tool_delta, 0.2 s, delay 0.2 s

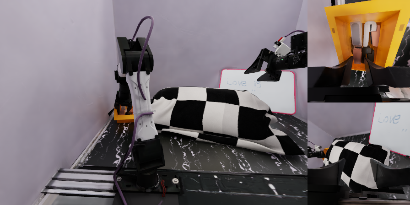R 492 133 708, -30 31 90, 90 40 17, 86. L -171 358 748, -19 89 41, 98 16 10, 37. Camera 406, 0 37 93, 100 -1 0

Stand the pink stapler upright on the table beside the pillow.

R500500500 L500498497501501500463
